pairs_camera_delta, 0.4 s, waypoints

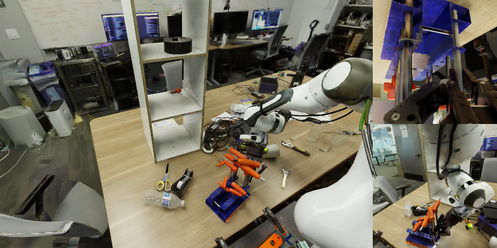R 294 261 847, -29 94 -17, 90 21 -38, 10. Camera 832, 0 -81 -59

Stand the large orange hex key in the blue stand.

position x=+1 y=-4 z=-2 rotation rx=-0.4 ry=-0.2 rz=+0.0 grip=-10
